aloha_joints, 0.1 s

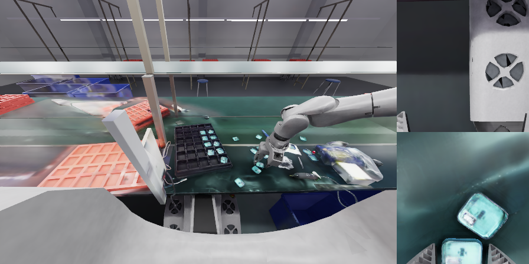R joints 42 -72 -157 -120 -28 16 52, 153 -332 21, 13 -5 -99, 36 93 0, 51. L joints 151 1 -9 -121 -1 33 -8, -176 288 -242, 37 0 -93, 0 -100 0, 118. Base. Camera -229 24 564, 78 0 -63, 0 -100 0
[2.635, 0.016, -0.150, -2.113, -0.012, 0.574, -0.144, 0.99, 0.739, -1.252, -2.747, -2.094, -0.492, 0.279, 0.911, 0.43, 0.000, 0.000, 0.000]

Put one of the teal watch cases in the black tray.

[2.635, 0.016, -0.150, -2.113, -0.012, 0.574, -0.144, 0.99, 0.740, -1.255, -2.747, -2.094, -0.494, 0.273, 0.911, 0.38, 0.000, 0.000, 0.000]
